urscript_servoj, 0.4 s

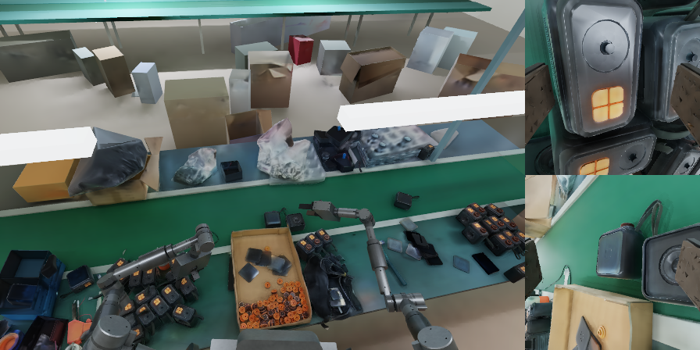R joints 139 -86 -75 -46 73 68 -6, 720 -187 152, 41 78 -47, 17 -57 -80, 78. L joints 44 76 -51 -97 -66 124 66, 349 351 105, -30 31 -90, -63 64 43, 68. Camera -120 46 1252, 70 -1 -71, 2 -100 3
servoj([2.4177, -1.5004, -1.3028, -0.8071, 1.2703, 1.1848, -0.1067]) # right
rq_move(0) # right
servoj([0.7638, 1.3344, -0.8862, -1.6919, -1.1437, 2.1688, 1.1464]) # left
rq_move(34) # left

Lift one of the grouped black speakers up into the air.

servoj([0.7674, 1.3353, -0.8817, -1.6849, -1.1395, 2.1613, 1.1513]) # left
rq_move(38) # left
